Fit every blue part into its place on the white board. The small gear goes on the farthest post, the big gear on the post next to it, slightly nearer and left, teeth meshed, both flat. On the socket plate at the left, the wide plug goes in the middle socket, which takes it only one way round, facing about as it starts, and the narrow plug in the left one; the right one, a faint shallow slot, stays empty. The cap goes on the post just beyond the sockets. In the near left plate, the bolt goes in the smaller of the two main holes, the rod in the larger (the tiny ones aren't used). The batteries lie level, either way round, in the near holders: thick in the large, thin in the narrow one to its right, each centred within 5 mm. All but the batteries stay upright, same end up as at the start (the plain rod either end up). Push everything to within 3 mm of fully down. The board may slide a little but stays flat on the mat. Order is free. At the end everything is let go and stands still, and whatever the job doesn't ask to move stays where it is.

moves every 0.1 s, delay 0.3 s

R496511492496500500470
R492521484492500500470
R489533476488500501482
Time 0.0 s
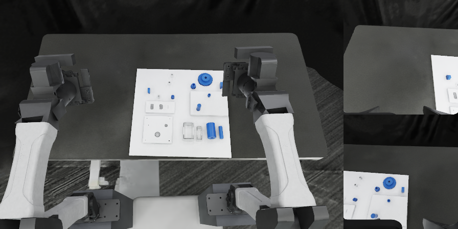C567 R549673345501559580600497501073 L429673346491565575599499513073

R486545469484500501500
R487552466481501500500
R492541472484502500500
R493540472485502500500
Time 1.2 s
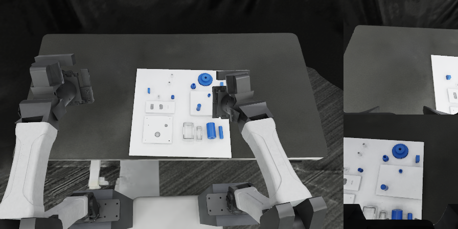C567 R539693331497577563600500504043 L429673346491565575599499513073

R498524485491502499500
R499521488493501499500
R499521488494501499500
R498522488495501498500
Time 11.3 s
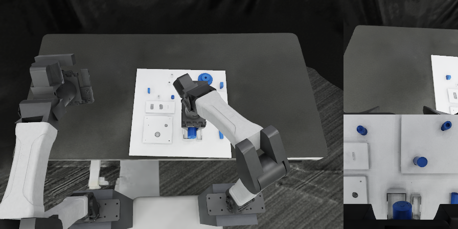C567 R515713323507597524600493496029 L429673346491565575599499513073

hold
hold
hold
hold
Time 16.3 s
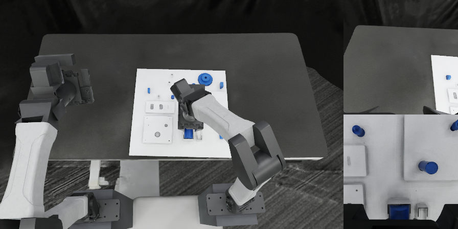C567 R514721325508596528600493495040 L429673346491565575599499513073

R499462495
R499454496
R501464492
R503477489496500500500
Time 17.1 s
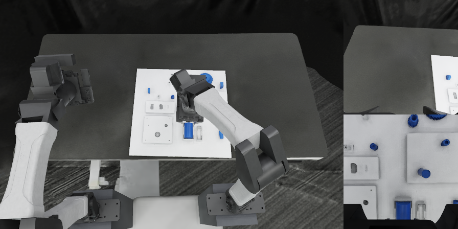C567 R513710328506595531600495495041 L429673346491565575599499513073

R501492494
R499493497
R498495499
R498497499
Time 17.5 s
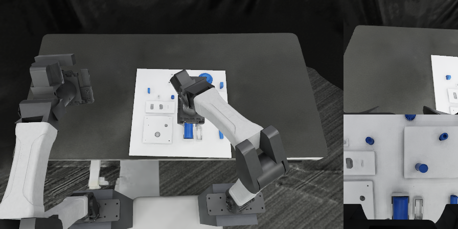C567 R514710325508596528600493495041 L429673346491565575599499513073

hold
hold
hold
hold
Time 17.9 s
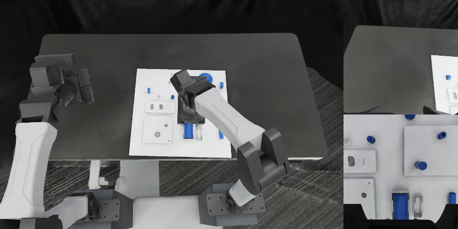C567 R513708325507596528600494495041 L429673346491565575599499513073

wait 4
R509496500502499501485
R519491499504499501485
R533495498506498501495
R545505496506497499507
R538512496503496498500
R536518498503495498500
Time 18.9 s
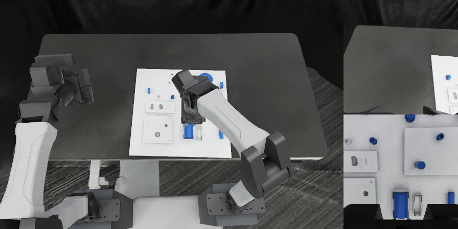C567 R515705324505595531600496495024 L429673346491565575599499513073

R535520501505494499500
R535519500506494500500
R533517501505494499500
R526516504505494500500
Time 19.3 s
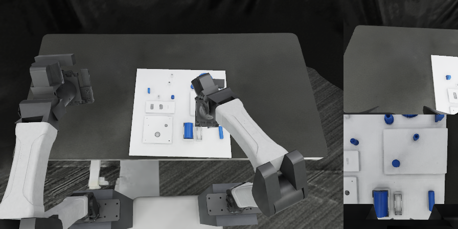C567 R527707322505593536600496495027 L429673346491565575599499513073

R521516504504494500500
R519516501503495500500
R513513500503495499500
R511512500502496499500
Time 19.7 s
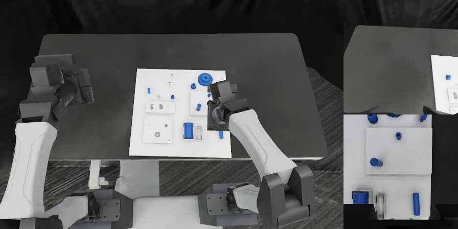C567 R537710322505591540600497496027 L429673346491565575599499513073

R510512500501496499500
R511513500
R511514499
R510514498
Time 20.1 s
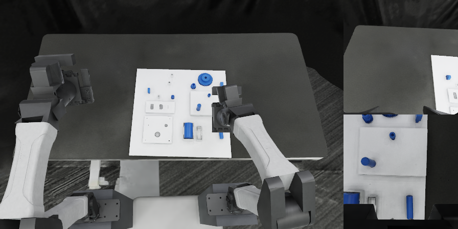C567 R541713322503590543600497499027 L429673346491565575599499513073

R510514498
R508513497
R506511497
R504510496
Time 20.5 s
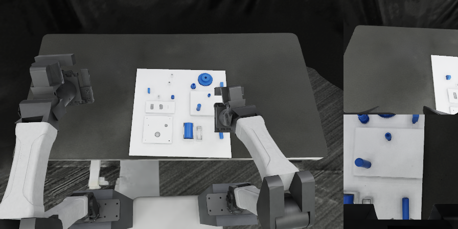C567 R543714322503590544600497499027 L429673346491565575599499513073

R504510496
R504510496
R505510495
R504509495
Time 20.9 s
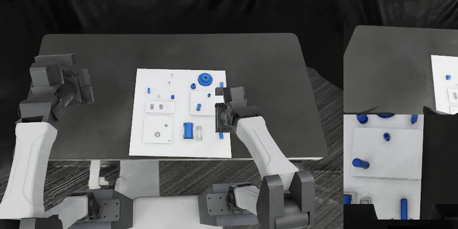C567 R544715323503589545600497500027 L429673346491565575599499513073

R502506497
R501503500
R500502501
hold
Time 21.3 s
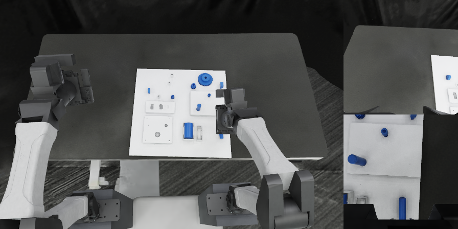C567 R545716321503590544600496501027 L429673346491565575599499513073

hold
hold
hold
R500505501497501500500
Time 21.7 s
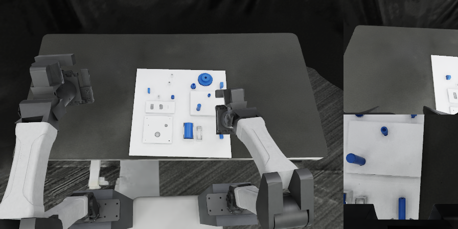C567 R545717321503590543600496501027 L429673346491565575599499513073

R500510502495501499500
R500511503494501499500
R500507506496501499500
R500501509498501500500
R499500511499501500500
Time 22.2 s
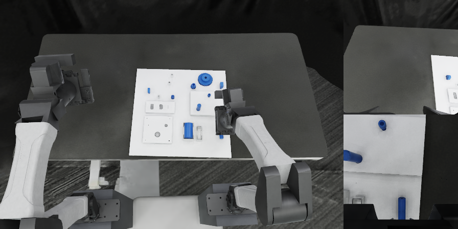C567 R545720321504592538600496501027 L429673346491565575599499513073

R499501511499500500500
R499502509498500500500
R499500508
R499497508
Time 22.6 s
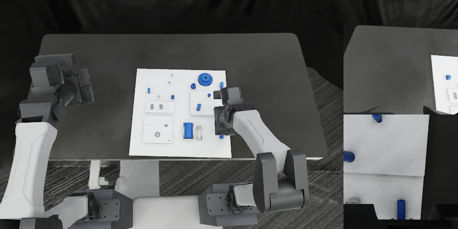C567 R545723321504594533600495501027 L429673346491565575599499513073

R499495508
R499494508
R499494508
R499495506
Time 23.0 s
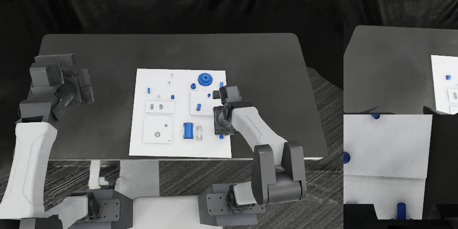C567 R545725321504595530600495501027 L429673346491565575599499513073

R500498502
hold
hold
hold
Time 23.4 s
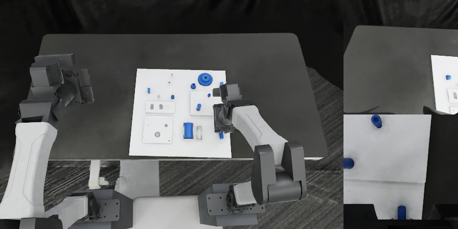C567 R545724323504595532600495501027 L429673346491565575599499513073

R500500499500500500473
R500500499500500500473
R500500499500500500487
R500500499500500499489
R500500499500500499489
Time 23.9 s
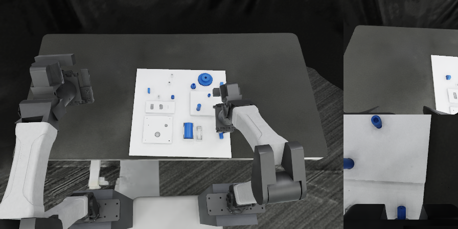C567 R545724323504595532600495501012 L429673346491565575599499513073

R500500499500500499489
R500483499
R499466500500500500490
R486466499499501500490
R474473497499503500490
R465489489496504500490
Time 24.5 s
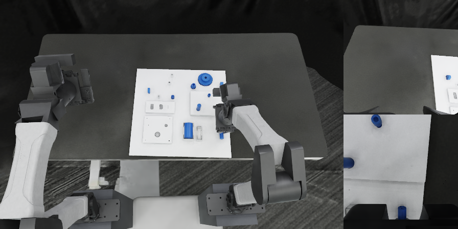C567 R545722323504595531600495501011 L429673346491565575599499513073

R467499485493506499490
R474503488494507499490
R479503493495508498490
R483502495497507498490
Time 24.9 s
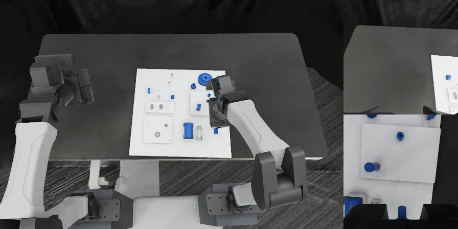C567 R537714324502595532600496503011 L429673346491565575599499513073

R489501497498506498490
R492502498499505498490
R494504498499504498490
R493504499500503498490
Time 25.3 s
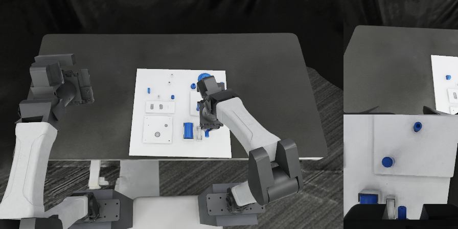C567 R529715322504596528600496500011 L429673346491565575599499513073

R492505499
R491505500
R491506500
R493505501
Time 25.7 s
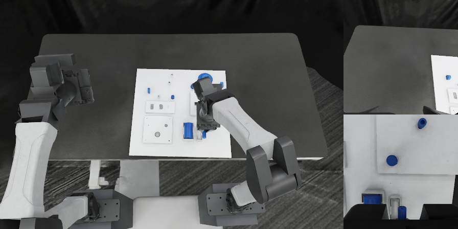C567 R527716322505596527600496498011 L429673346491565575599499513073

R495504502
R498503503
R498503503
R498503502
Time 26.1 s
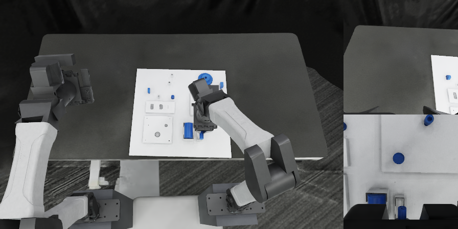C567 R525717321505596526600495498011 L429673346491565575599499513073

R498502502
R499502502
hold
hold
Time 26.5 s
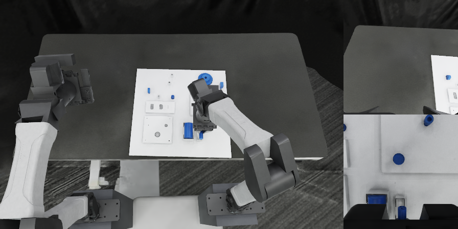C567 R524717321506596527600495497011 L429673346491565575599499513073

hold
hold
hold
R499502499
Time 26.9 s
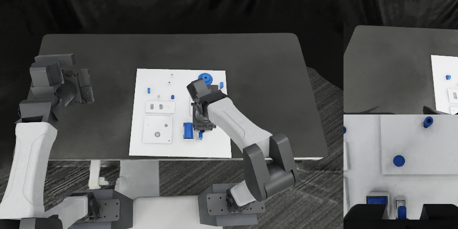C567 R524717322507596528600494496011 L429673346491565575599499513073

R498504499498499499490
R498506500
R498507500497500499490
R499505502
R499503503499500500490
R498500504
